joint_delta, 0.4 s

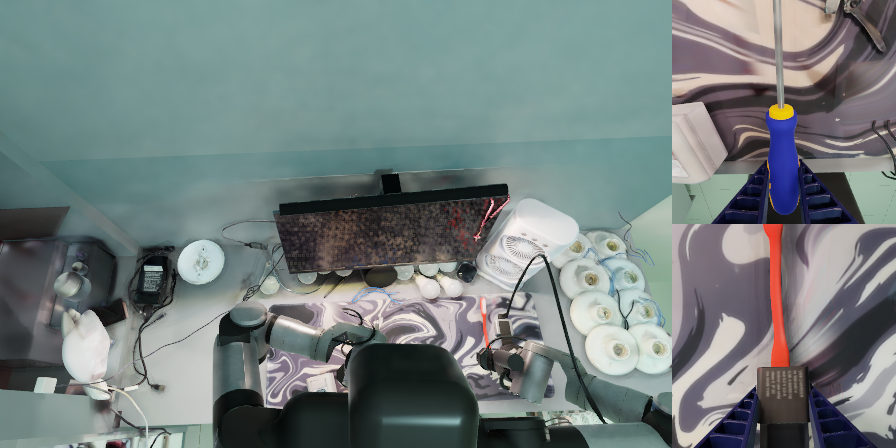R joints -11 -90 54 -129 -32 45 -21, 214 -354 29, 29 0 -96, -2 -100 0, 37. L joints -59 26 -77 -123 57 96 -20, 139 11 73, -5 0 -100, 5 -100 0, 23. Camera 60 54 1274, 41 2 -91, 1 -100 -2

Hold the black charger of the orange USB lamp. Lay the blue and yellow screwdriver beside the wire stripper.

R502494502499502492490463 L494517500484506496498477
